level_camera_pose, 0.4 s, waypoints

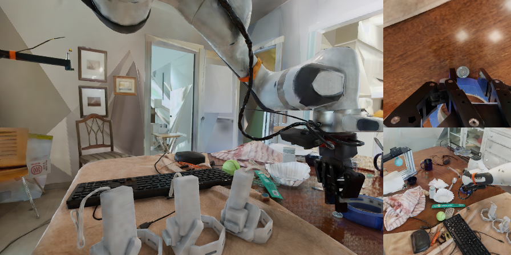R 339 198 432, 8 100 -1, 9 0 100, 35. Camera 228, 0 7 100, 100 -3 0
R585549358508600499509500600035

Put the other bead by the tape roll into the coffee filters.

R585554357511599499509500600034
